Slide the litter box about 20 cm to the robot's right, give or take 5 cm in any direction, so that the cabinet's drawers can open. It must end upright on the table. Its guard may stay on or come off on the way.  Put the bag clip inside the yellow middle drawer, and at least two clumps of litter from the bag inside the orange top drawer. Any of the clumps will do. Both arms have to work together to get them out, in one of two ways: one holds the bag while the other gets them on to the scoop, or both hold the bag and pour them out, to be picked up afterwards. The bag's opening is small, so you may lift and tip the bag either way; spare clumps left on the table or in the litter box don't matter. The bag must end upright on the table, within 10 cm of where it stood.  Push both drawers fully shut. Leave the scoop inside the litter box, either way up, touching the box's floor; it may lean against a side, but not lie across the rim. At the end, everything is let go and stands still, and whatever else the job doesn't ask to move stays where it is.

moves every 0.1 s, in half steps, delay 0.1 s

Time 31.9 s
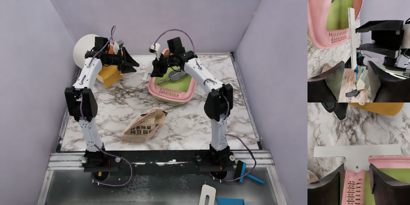C561 R489686402416551516524508597044 L471678403590536525538408496047

R478442514521492518490 L502482487501508489500
R481446511520492517490 L502486490501506492500
R481448511520492517490 L503492492500504494500
R481448511520492517490 L502496493
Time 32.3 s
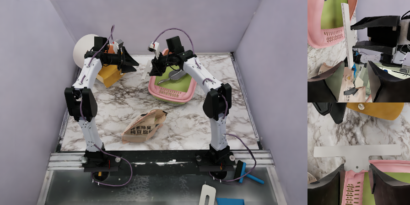C561 R488685402415550516523508597044 L472676402592532522534406495047

R482450513520494514490 L500500497
R486456512518496511490 L500502497
R491466508514498509490 L500504497
R497480505510498505490 L500504497
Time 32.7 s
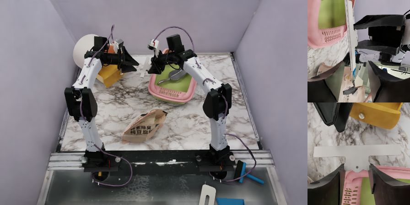C561 R486681403412545517520503598044 L472675402593531522533406495047

R500490503
R503498500
R503498497 L500496500
R503498497
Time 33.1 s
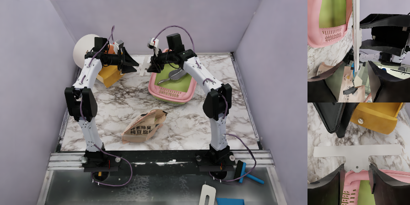C561 R486679404411542517519501598044 L472676402593532521533406496047

R504500499
R504500499
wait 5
L520504504
L539510508
L563520514
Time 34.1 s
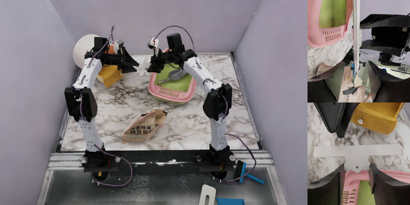C561 R486679404411542517519500598044 L472676402592531522533406496047

R502504499 L582528518
R502506499 L580528518
R502506499 L565526523
R501506502 L535528525
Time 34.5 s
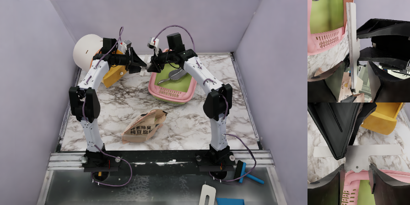C561 R486678404411542517519500598044 L484677402593531520533406494047

R501506502 L517530525496494501500
R500506500 L508534522494496502500
R500504500 L507536518494498502500
L506536516494498502460
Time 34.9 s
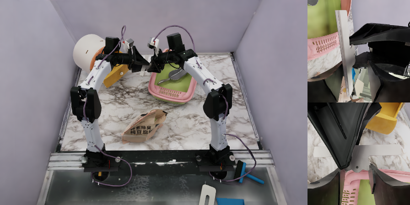C561 R486678404411543517519501598044 L485676404593530523533406493047

L506536516494498502460
R499506498 L506530510496500501465
R492512497 L505518506498502501485
R490510495 L505514506498500501485
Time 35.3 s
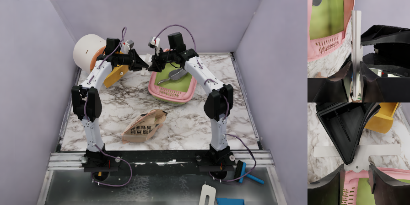C561 R487678404412543520521499598044 L485679405592531523533406495016

R490508495 L504514505498500501485
R490506495 L504510505
R490504495497496503490 L501508504
R490502495498496504490 L501508504
